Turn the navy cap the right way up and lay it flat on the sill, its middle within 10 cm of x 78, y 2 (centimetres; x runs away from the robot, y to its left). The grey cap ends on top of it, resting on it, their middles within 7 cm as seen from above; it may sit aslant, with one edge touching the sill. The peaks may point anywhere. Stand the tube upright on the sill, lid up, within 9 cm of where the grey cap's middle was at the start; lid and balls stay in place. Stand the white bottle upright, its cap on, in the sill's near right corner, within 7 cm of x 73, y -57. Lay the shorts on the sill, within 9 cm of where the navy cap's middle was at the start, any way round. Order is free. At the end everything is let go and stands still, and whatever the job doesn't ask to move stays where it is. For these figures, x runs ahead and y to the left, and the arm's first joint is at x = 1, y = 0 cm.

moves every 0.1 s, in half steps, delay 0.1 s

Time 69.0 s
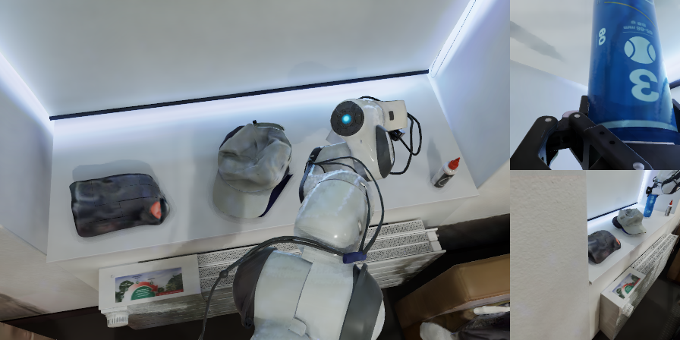C563 R593747413547574548430499571073e525663281

R497506512
R497504512
R497504510
R497506510
R496508508
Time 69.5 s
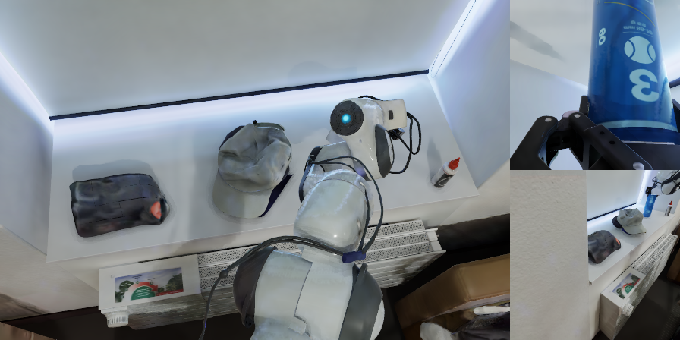C563 R594746414547574548430499571073e525664281

R496508508
R495506506
R496502505
hold
hold
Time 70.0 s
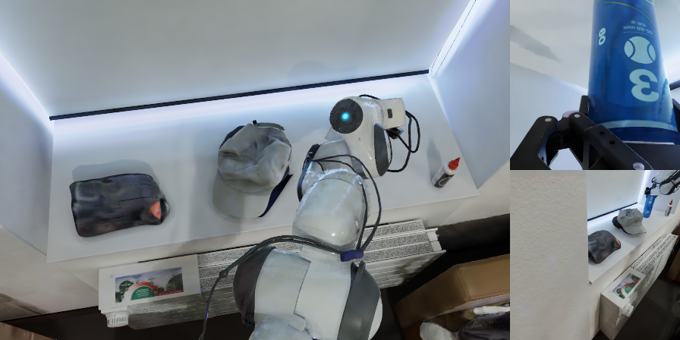C563 R593748415546575547429499571073e525665282

R503498498
R504498495
R502498496
hold
hold
